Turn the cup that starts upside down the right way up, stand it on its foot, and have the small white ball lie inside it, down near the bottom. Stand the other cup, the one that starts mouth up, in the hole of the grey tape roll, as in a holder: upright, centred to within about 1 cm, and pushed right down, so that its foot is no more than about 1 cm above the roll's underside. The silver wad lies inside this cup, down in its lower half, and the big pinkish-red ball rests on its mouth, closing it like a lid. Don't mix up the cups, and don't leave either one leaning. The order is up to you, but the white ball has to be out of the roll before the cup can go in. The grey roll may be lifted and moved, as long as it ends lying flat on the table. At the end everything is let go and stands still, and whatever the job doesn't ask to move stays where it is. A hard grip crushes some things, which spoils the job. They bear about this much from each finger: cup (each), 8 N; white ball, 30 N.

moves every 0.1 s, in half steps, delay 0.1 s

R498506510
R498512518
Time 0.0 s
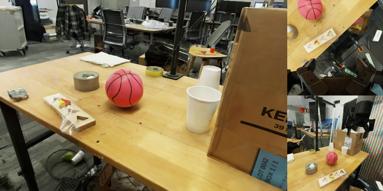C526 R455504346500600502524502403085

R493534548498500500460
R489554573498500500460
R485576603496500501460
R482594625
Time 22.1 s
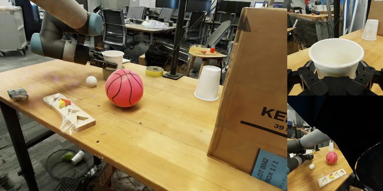C526 R477563445594526523523500403084

R500504498
hold
hold
hold
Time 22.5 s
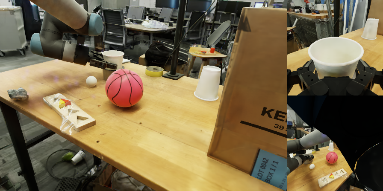C526 R476564445594526523524500403085

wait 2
R496496499
R488496497
R473492494
R457490490
R438482486
R422474482
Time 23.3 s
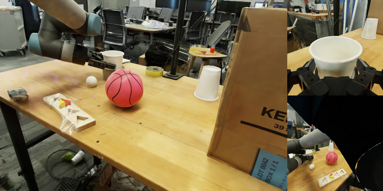C526 R474564444594527523523500403085

R415452478
R413430478
R441410472
R468396470500502500500
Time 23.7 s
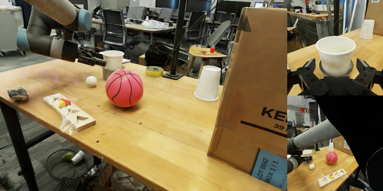C526 R465560442594527522523500403085

R521406462500508500500
R563420457500510500500
R612444448500516500500
R649464440500518502500
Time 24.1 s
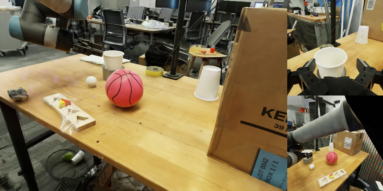C526 R466549438594527520521500402085

R675478433500520502500
R691488429499522504500
R693492427501522504500
R691494429501522504500
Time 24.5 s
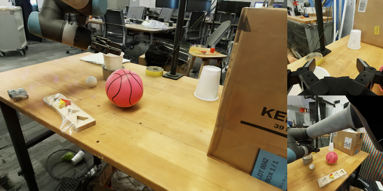C526 R486547431595528512513500401085

R693494429502522502500
R695492430502522502500
R697496430500522502500
R698500430500522502500
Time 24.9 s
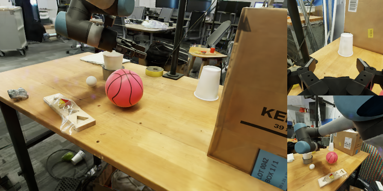C526 R509546422595530503504500400085

R685514438500520502500
R673526443500516502500
R641540458500512502500
R614548469500508502500
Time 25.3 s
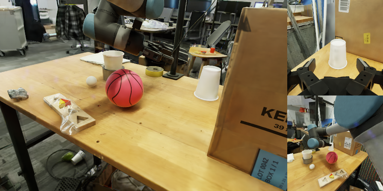C526 R532548415595530495495500400085

R582546482500504502492
R558540489500502500492
R536528494500502500492
R521518499
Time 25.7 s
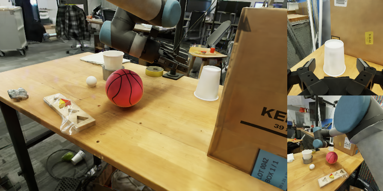C526 R543553412595531493493500400083

R510510500
R504504501
hold
hold
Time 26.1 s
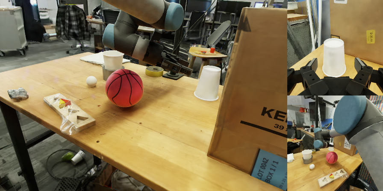C526 R545555412595531492492500400077

hold
R506500499
R512502501
R531504501499500496500
R549506503500498492500
R565510503499498487500
R577510503499498485500
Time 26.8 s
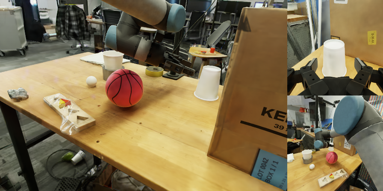C526 R548555412595530492492500400077

R582512502498500483500
R582510500498500481500
R579514497498500481500
R575516497499500479500
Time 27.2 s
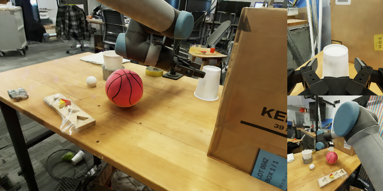C526 R557557412597523492492500400077

R563524496498500481500
R550532495498500481500
R534542495498500483500
R521548497497500485500
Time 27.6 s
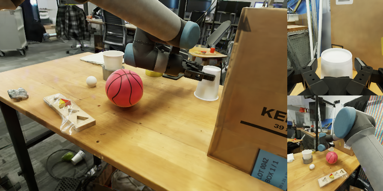C526 R565559412599515492492500400077

R511548498498500489500
R504544499497500493500
R500536498
R498528498
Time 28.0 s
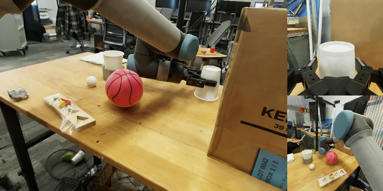C526 R568564412599509492492500400077

R498518498
R498512498
R498508498
R498506498
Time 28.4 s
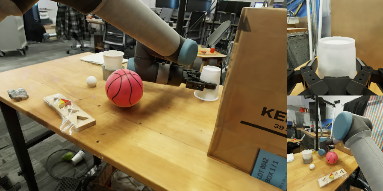C526 R568566412599509492492500400077

R497506497
R498506498
R498504500
hold
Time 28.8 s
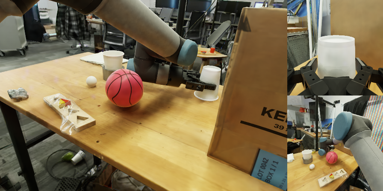C526 R567566411599509492492500400077

hold
R500500500
R500502500
hold
R500504500
hold
R500504500
R500504500
R500504500
R500504500
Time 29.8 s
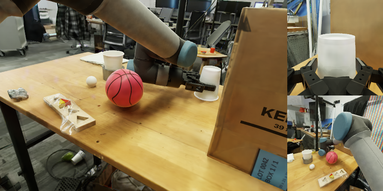C526 R567567411599509492492499400077

R500506500
R500506500
R500506500
R500500500
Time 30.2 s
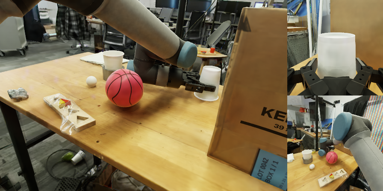C526 R567568411599509492492500400077

hold
R500498500
hold
R500496500
R500492500
R496480499
R492468500
R475444502494498501500
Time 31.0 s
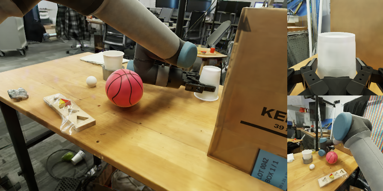C526 R567568411599509492492499400077

R460424505487496501500
R434406510469488501500
R413394513450484503500
R392390516425476503500
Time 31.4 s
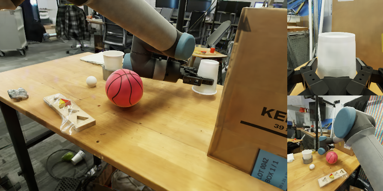C526 R563561411599509493494493400077

R375390519405470503500
R361398517389464501500
R349408515379460499500
R338424510372458495500
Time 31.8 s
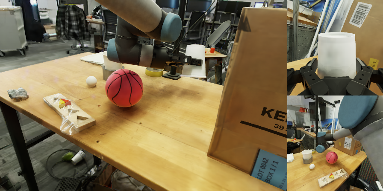C526 R549549413599510501505458409077

R328440506370456493500
R318458499369456489500
R310470496368456484500
R299480491366454478500
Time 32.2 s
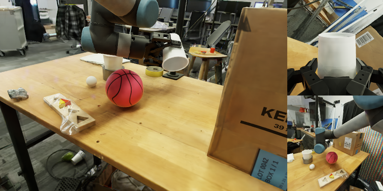C526 R529542414598512513517417446077

R291486489363452473500
R291490489365450469500
R292492487366450467500
R294496496371450462500
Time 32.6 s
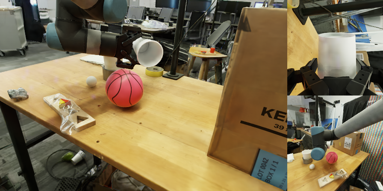C526 R505541413596514525514401503077

R296500503374452459500
R299506520375450455500
R300512532378450452500
R300518549381450448500
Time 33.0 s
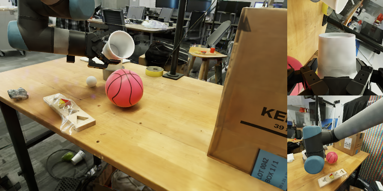C526 R481542414592516537492417555077

R301522561381450446500
R306530567389452446500
R312536568396454445500
R330548562413460451500
